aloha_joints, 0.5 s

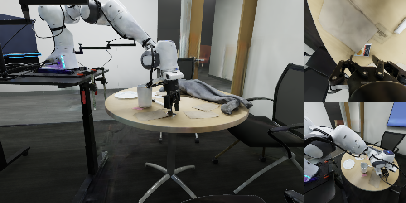R joints -27 80 0 -57 0 147 0, 690 -344 20, 13 -7 -99, 45 89 0, 78. Camera 618 -1175 332, -4 95 -29, 100 4 0
[-0.464, 1.396, 0.002, -0.995, -0.008, 2.560, -0.005, 0.89]

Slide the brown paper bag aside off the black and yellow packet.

[-0.470, 1.467, 0.007, -0.906, -0.008, 2.548, -0.013, 0.89]
